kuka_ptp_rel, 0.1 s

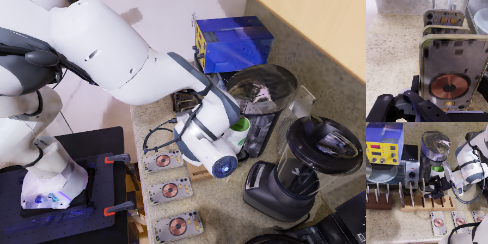R joints -35 21 21 -130 58 113 30, 487 90 119, 0 89 -46, 100 2 4, 76. Camera 324 -455 749, 15 65 -75, 97 -23 0

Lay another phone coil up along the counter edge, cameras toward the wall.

PTP_REL {A1 0.49, A2 -4.16, A3 0.76, A4 -3.15, A5 -2.02, A6 2.93, A7 -2.70}
GRIP(35.8)
